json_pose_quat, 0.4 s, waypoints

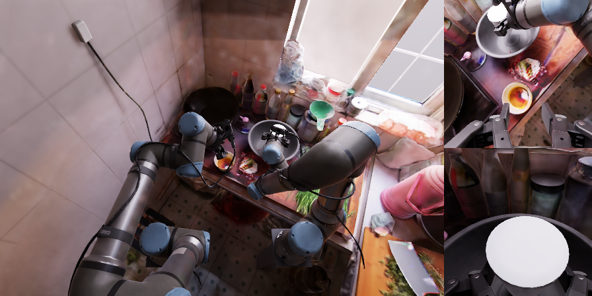R 552 -275 838, 76 -33 -56, -39 -92 1, 79. L 349 25 1027, 29 -36 -89, -94 -26 -20, 49. Camera -157 40 1809, 54 -1 -84, 0 -100 1
{"right": {"position": [0.552, -0.275, 0.838], "rotation": [0.096, 0.866, -0.175, 0.458], "gripper": 0.079}, "left": {"position": [0.349, 0.025, 1.027], "rotation": [0.051, 0.759, -0.607, 0.230], "gripper": 0.049}}

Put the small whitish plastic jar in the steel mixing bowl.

{"right": {"position": [0.549, -0.273, 0.831], "rotation": [0.095, 0.866, -0.174, 0.458], "gripper": 0.038}, "left": {"gripper": 0.048}}
